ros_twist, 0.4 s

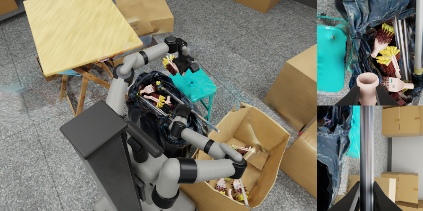R 395 119 694, 80 47 -36, 40 3 92, 14. L 498 245 786, -6 -8 -99, -99 16 5, 13. Camera -227 -322 1695, 42 43 -80, 72 -69 0

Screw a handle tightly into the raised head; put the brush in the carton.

right_twist: {linear: {x: 0.053, y: -0.099, z: 0.062}, angular: {x: -0.05, y: -0.70, z: -0.09}}
right_gripper: {position: 0.000}
left_twist: {linear: {x: 0.000, y: 0.000, z: 0.000}, angular: {x: 0.00, y: 0.00, z: 0.00}}
left_gripper: {position: 0.000}
